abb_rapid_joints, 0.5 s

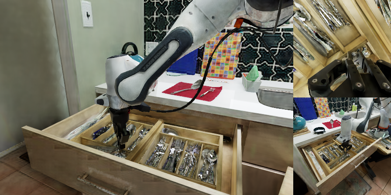R joints -7 38 24 -101 -21 137 -45, 638 168 -118, 0 0 -100, -95 32 0, 21. Camera 140 527 298, 66 -67 -34, -71 -71 0
MoveAbsJ [-6.6,38.2,23.7,-101.4,-20.7,136.7,-44.6], vmax, fine, tool0;
g_MoveTo 20.9;

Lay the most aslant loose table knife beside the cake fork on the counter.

MoveAbsJ [-10.4,31.6,26.0,-109.8,-19.8,138.2,-45.3], vmax, fine, tool0;
g_MoveTo 0.0;
